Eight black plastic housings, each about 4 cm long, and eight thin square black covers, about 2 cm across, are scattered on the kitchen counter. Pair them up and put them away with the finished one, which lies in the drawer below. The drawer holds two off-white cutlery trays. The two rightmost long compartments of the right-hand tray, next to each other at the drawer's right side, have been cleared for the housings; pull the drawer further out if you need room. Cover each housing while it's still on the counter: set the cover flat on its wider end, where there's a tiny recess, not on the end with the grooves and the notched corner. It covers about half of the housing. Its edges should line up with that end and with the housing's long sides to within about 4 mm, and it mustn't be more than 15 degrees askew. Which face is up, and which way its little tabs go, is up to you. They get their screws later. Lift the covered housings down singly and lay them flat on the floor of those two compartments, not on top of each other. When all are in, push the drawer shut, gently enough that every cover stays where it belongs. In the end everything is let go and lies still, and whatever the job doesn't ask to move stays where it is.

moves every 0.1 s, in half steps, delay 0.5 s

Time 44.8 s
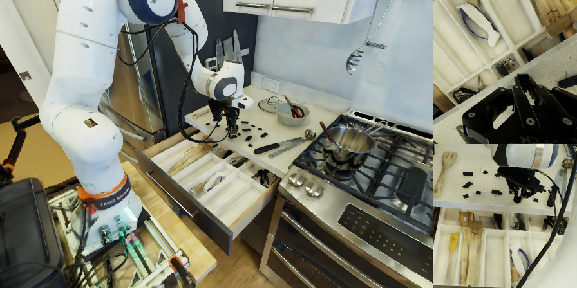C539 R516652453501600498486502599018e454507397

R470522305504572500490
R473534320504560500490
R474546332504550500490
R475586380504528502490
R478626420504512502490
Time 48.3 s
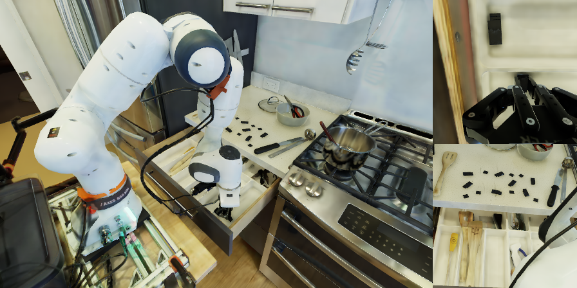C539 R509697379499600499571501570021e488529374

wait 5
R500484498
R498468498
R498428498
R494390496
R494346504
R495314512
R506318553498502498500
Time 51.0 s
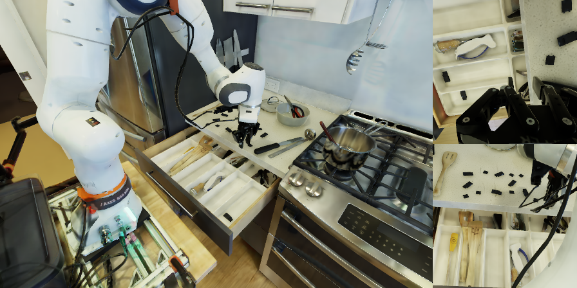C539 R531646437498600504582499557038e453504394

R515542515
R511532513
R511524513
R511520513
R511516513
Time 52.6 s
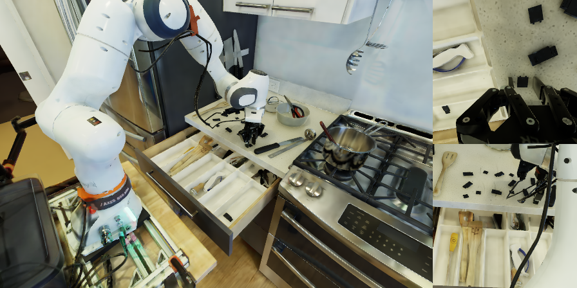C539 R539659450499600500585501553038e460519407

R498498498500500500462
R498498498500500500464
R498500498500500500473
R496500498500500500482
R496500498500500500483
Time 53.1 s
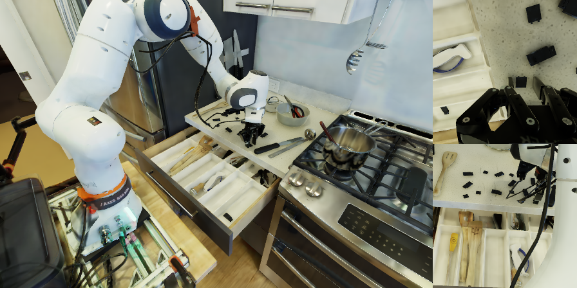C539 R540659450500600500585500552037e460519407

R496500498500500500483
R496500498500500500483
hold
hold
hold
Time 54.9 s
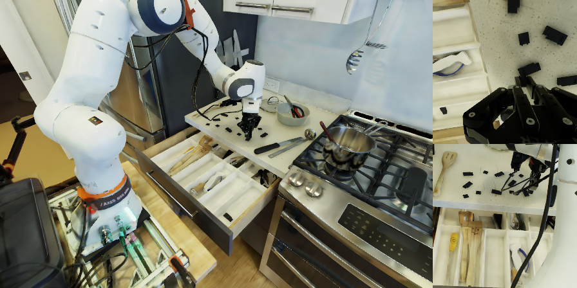C539 R536651461501600502581498558017e457516407

R463510654492468499490
R461514656492470499490
R463520648492474499490
R468524640492478499490
R478522611492484499490
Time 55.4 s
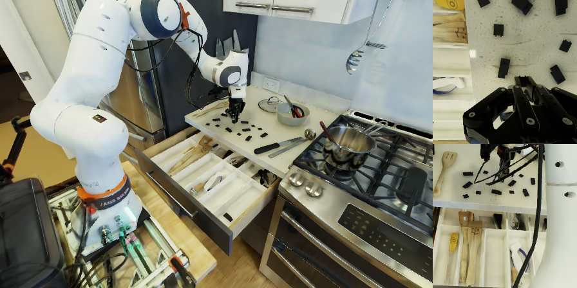C539 R522649489500600503569498573017e452521414

R488520585492488497490
R498514552492492497490
R504508530494494498490
R503502516494496498490
R501498508492496499490
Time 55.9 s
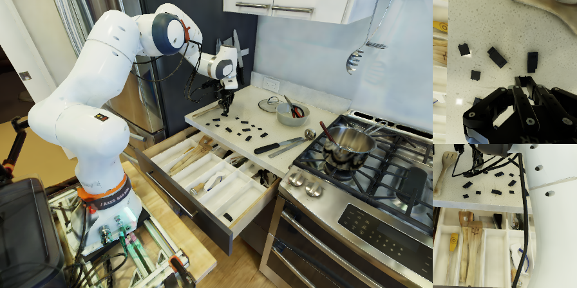C539 R512650515499600503556499583017e451534423

R500496504492496499490
R500496502492498499490
R502496502
R504496502
R502498502
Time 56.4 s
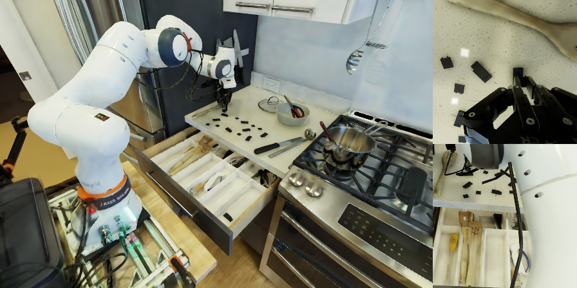C539 R511653523499600503553498585017e452543427

hold
hold
hold
hold
hold
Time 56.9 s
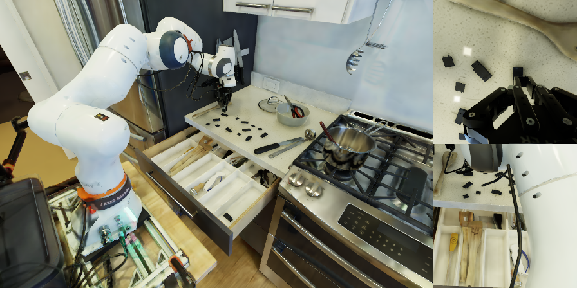C539 R512653523499600500552501585017e452545427

hold
hold
hold
hold
hold
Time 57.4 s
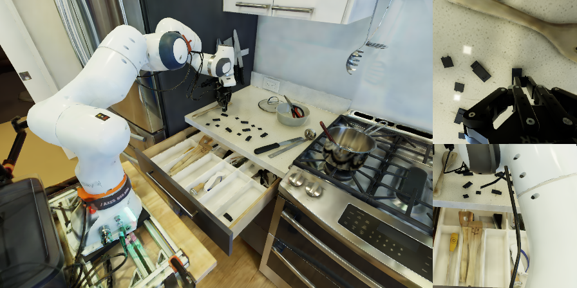C539 R512653524500600499552501585017e452546428

R494506498
R492512497
R488516497
R486522497
R484522499
R486520501
R490518503
R494516506
R498512506
R497510508
R499508508506500498490
R499506508506500498490
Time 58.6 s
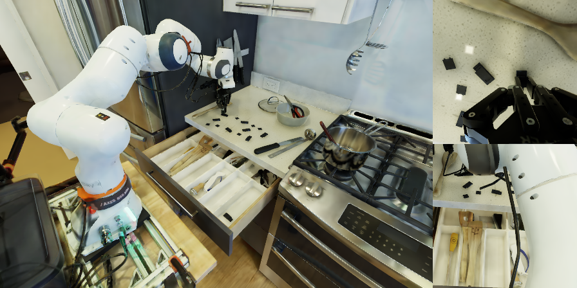C539 R510655522499600497552503585017e451546428

R498506506
R494504504
R494500502
R496498502
R498496500
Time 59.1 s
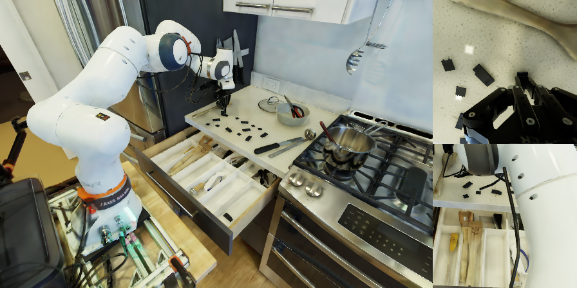C539 R510657522500600498552502585017e451547428

R498494500
R498494500
R498494500
R498496498
R498496498
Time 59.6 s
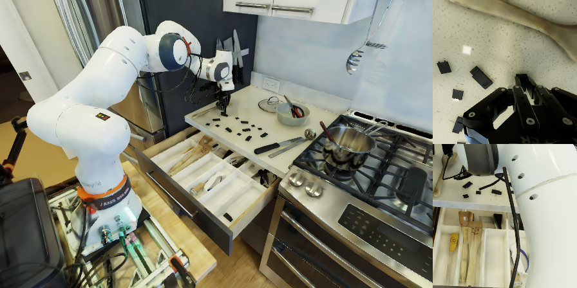C539 R510658523500600499552500585017e451547429

R498498496
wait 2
R500500498500498500519
R500500500500498500519
R502500500500498500519
R502500500500498500512
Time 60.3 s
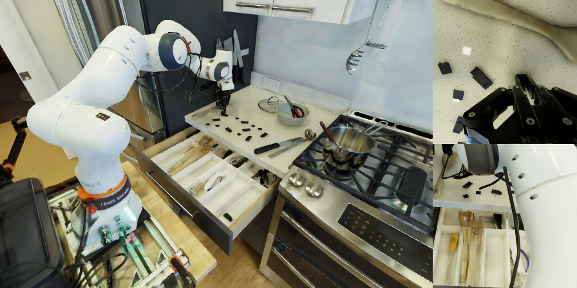C539 R509657523500600500552500585017e451546428

hold
hold
hold
hold
hold
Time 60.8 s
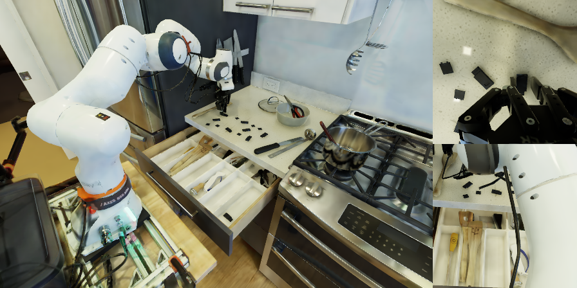C539 R509657523500600500552501585034e451546428

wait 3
R502506500
R502512500
R500514502
R500516502
R500514502
R500514504
R502512504
R502512504
R502510504
R502508506
R504504506
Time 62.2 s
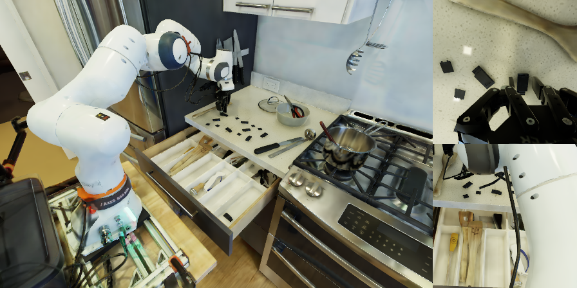C539 R509657522500600499552501586036e451546428

R504502506
R504498504
R504498504
R502498504
hold
hold
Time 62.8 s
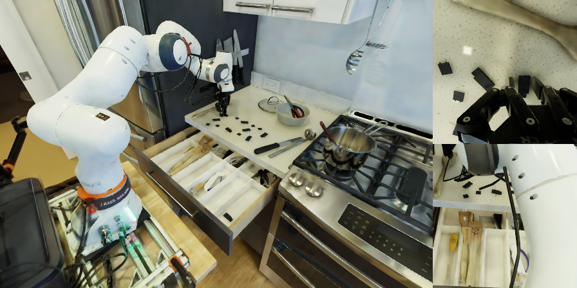C539 R509659522500600499552501586036e451547428

hold
hold
hold
hold
hold
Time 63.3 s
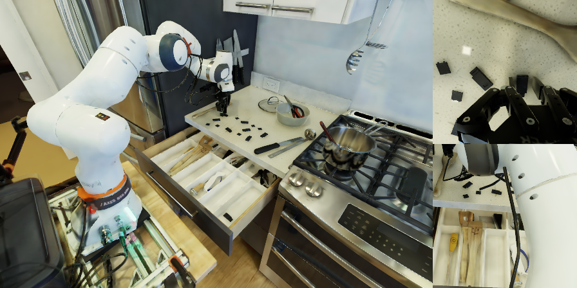C539 R509659523500600500552500586036e451547429

R500498498500500500463
R500498498500500500463
R500498498500500500466
R500498498500500500475
R498498498500500500482
R498498500500500500482
R498498500500500500482
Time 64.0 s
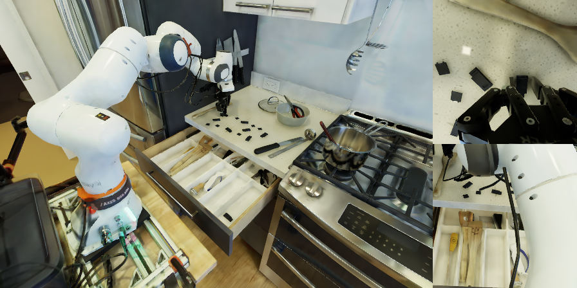C539 R509659523500600500552500586029e451547429

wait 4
R500482498
R500466498
R500438478500502500490
R501418454
R501430396496504502490
R501448346496506502490
R500472302496508502490
R496488275496508502490
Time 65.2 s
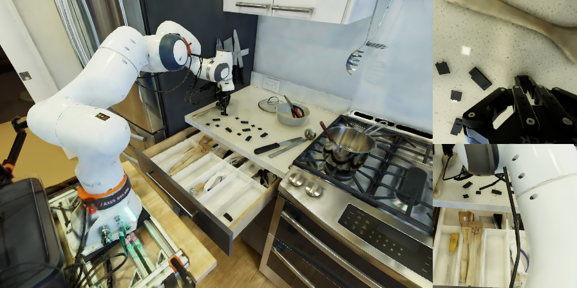C539 R510657524500600501552499586018e451545428

R489494261498510502490
R485494260500510502490
R483490262502512500490
R483488266502512500490
R482490272502512500490
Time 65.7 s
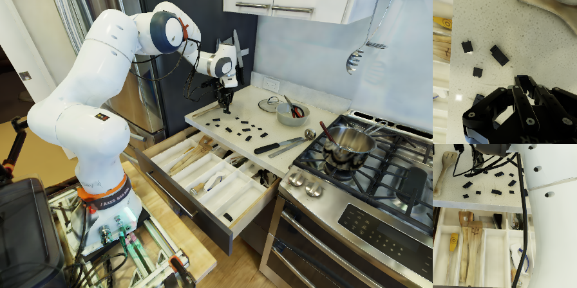C539 R513648508500600500554500584018e450530421

R484496276504514500490
R488506283504514500490
R489514287504512500490
R493522289504512498490
R495526293502512498490
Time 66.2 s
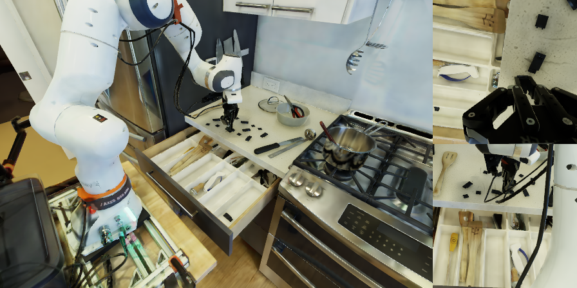C539 R515650469500600498560502580018e449512407

R499528295502510498490
R500528300502510498490
R502540312502508496490
R503550326502508496490
R499590372502504496490
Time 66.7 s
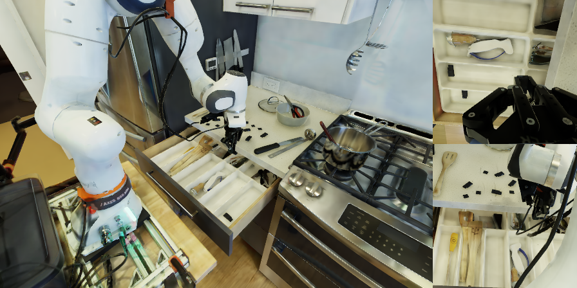C539 R516655430498600499566502575018e451503393

R500628412
R501648454
R503658480
R510638497
R516614501
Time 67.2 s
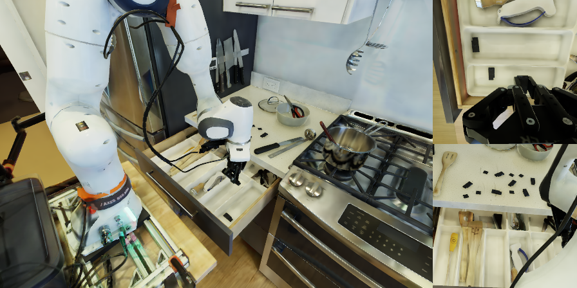C539 R516663395499600500570501571018e459503384

R518584499
R520560495
R519542493
R517530493
R515522491
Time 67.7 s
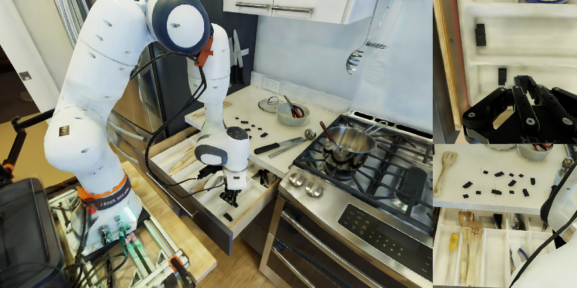C539 R514685387498600500570501571018e477517381

R513518491
R511514491
R511512491
R511510491
R511508489
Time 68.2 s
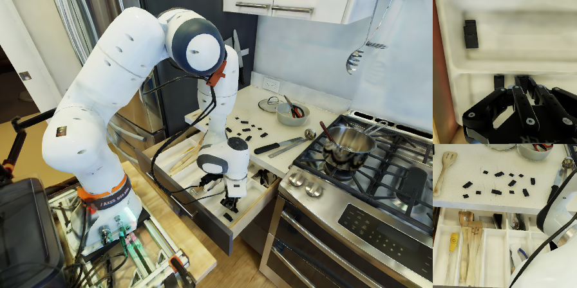C539 R515694387498600500570501571018e484527381

R509508489
R509508489
R507508490
R504506494
R502504498
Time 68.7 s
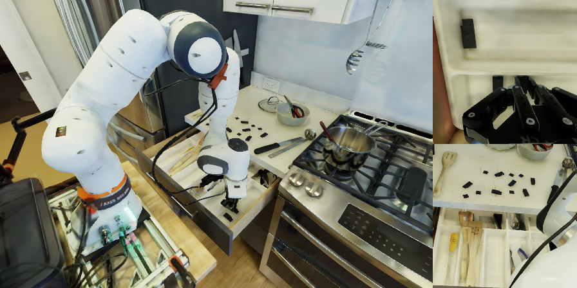C539 R515695388499600500570501571018e485528381

hold
hold
hold
hold
hold
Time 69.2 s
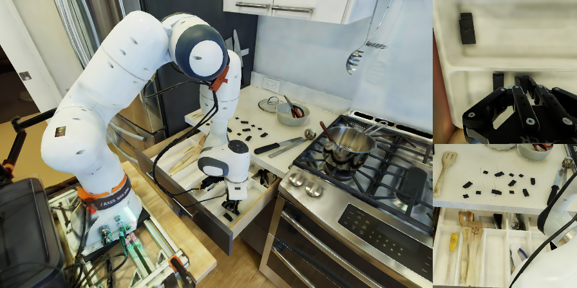C539 R516696386500600500571501571018e486529381

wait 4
R500498500500500500520
R500498500500500500520
R500498500500500500520
R500498500500500500513
R500498500500500500505
hold
hold
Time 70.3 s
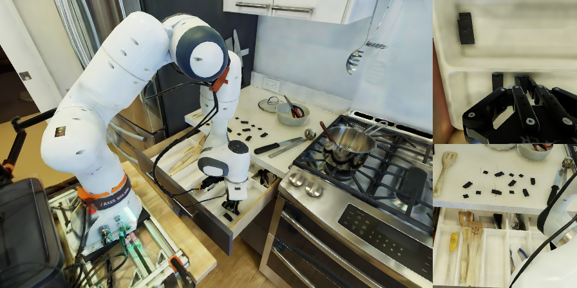C539 R516697386500600500571500571021e486529381

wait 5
R500480498
R498464498
R496422498
R488386495
R477346506
R468318524
R453332575500498506500
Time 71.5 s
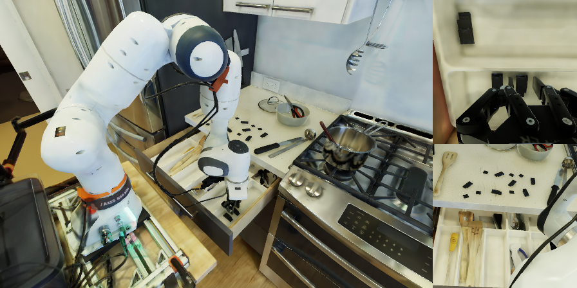C539 R517696387500600500571500571038e485528381

R437356620502494506500
R423398657500490506500
R420430671498486506500
R426452671496484504500
R436462668496482504500
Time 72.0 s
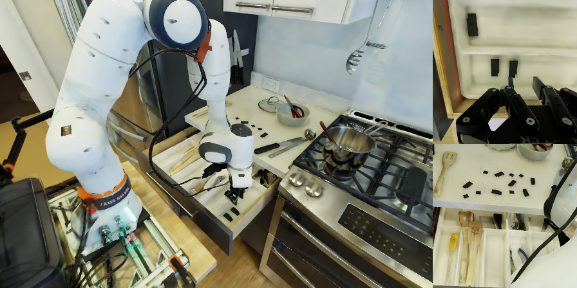C539 R520677387502600499570499572038e473514383

R448464669496480504500
R458464671494480504500
R463462674494480504500
R465464676494478502500
R465472678492480501500
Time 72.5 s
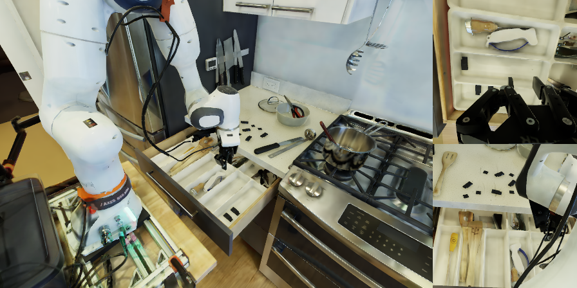C539 R508659419501600502562498578038e450501390

R465482678492480499500
R465498682490482499500
R465512684490484499500
R472532664490488499500
R480548643490490499500
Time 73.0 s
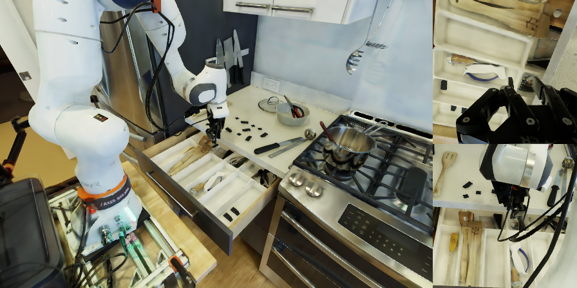C539 R498650453500600503549497587038e442501397

R491562602490494499500
R499570568490498497500
R505566538490502497500
R507558521490502497500
R505546510492502497500
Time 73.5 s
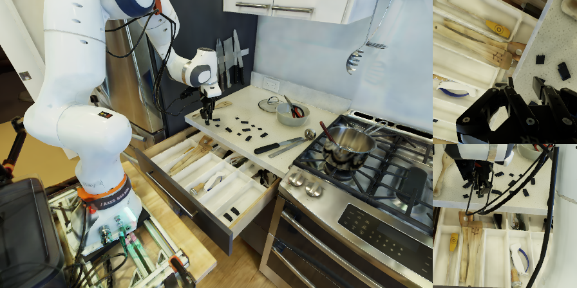C539 R488646486499600504538497593038e438507407

R503536508494502498500
R504528506494502498500
R504524506494504498500
R502520506
R502518504
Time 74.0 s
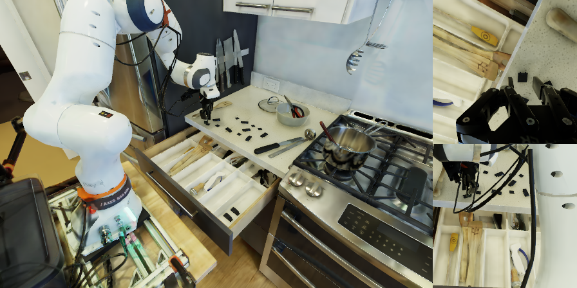C539 R487655497499600502535498594038e439516416

R502516504
R502516504
R502516504
R500514502
R498510500
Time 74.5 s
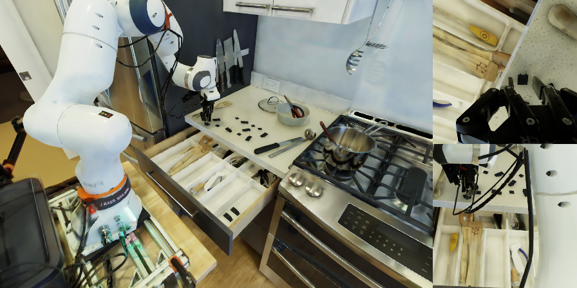C539 R487657497499600501535499594038e440518418

R498506500
hold
hold
R500498496
R500498496
